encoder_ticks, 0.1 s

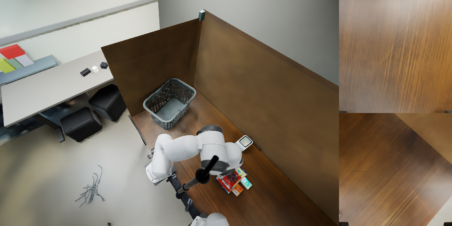R joints -27 -34 -19 -142 -11 110 54, 246 -537 422, 0 0 -100, -75 -66 0, 78. L joints -41 32 0 -136 -28 169 -67, 381 -51 34, -3 -9 -100, 99 15 -4, 78. Camera -80 52 1201, 29 43 -85, 83 -56 0
1736,1663,1835,428,1921,3295,2665,78,1579,2414,2052,502,1732,3970,1285,78

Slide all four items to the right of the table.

1736,1663,1835,428,1921,3295,2665,78,1542,2465,2066,585,1737,3931,1239,78
